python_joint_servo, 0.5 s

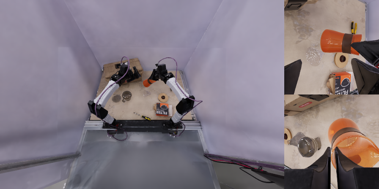R joints 23 98 96 -37 -9 32, 414 -74 258, 63 46 -63, 13 -86 -50, 6. L joints -28 90 95 -38 2 -45, 383 66 305, 71 -42 -56, -1 -81 59, 86. Camera -162 16 961, 48 -1 -88, 0 -100 1
right.servo_j([0.406, 1.715, 1.682, -0.647, -0.163, 0.554])
right.gripper.move(0.006)
left.servo_j([-0.495, 1.575, 1.659, -0.669, 0.028, -0.779])
left.gripper.move(0.086)

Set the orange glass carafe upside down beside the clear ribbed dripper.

right.servo_j([0.403, 1.536, 1.339, -0.151, -0.241, 1.032])
right.gripper.move(0.000)
left.servo_j([-0.554, 1.616, 1.727, -0.753, 0.006, -1.179])
left.gripper.move(0.087)
